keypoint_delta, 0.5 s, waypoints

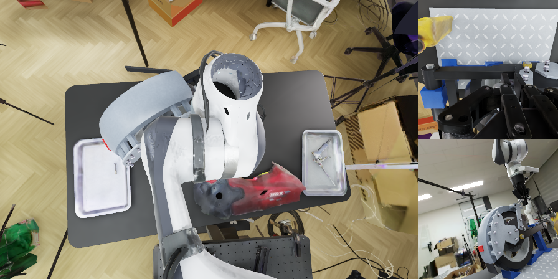R 44 565 144, -5 100 6, -84 -1 -54, 13. Camera 904, 13 98 17, 99 -13 0

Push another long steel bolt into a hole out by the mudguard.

R485500523491500494512500507
